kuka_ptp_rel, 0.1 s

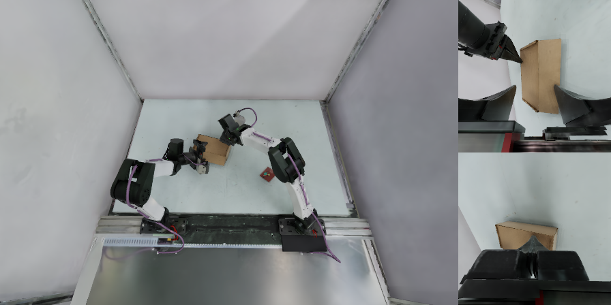R joints 40 127 98 -25 11 59, 426 48 68, 58 23 -78, -24 -87 -43, 0. L joints -12 92 32 20 43 93, 350 141 72, 42 -78 -47, -58 17 -80, 88. Camera -179 2 985, 50 2 -87, 1 -100 -1

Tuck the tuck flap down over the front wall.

R: PTP_REL {A1 0.05, A2 -0.03, A3 -0.05, A4 0.01, A5 0.03, A6 0.04}
L: PTP_REL {A1 0.05, A2 0.46, A3 0.15, A4 0.37, A5 0.03, A6 0.04}
L: GRIP(88.2)
